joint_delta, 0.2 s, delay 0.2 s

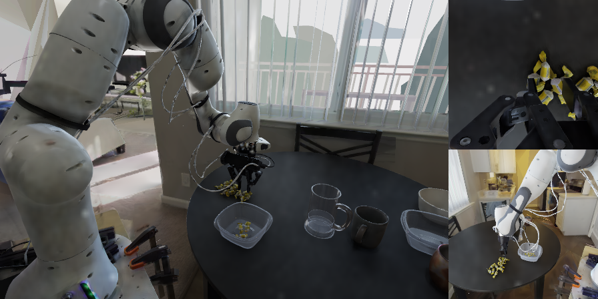R joints 13 34 0 -117 3 153 -20, 579 138 57, 1 3 -100, -52 86 2, 34. Camera 46 -496 584, 52 76 -40, 82 -57 0

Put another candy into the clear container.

R517522489529491482525499
